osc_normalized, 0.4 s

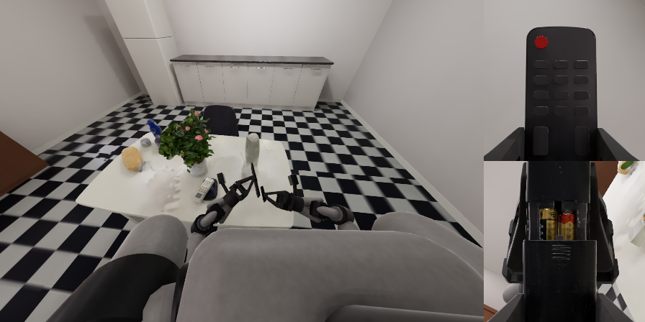R 341 -30 165, 23 97 11, 50 -2 -86, 36. L 396 24 197, 59 -72 37, -50 4 86, 37. Base. Camera 63 59 637, 70 1 -71, 2 -100 0

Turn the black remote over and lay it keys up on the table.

[0.010, 0.033, 0.007, 0.001, -0.004, -0.002, 0.35, 0.000, 0.000, 0.000, 0.000, 0.000, 0.000, 1.00, 0.000, 0.000, 0.000]
